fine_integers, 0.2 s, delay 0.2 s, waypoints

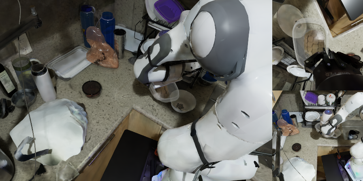R 396 233 151, 17 10 -98, -68 73 -5, 14. Camera -264 151 855, 64 14 -76, 32 -94 9
39579,23349,15137,-10908,27309,439,1364

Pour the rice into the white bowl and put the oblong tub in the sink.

39069,21882,15943,-12626,26059,906,0
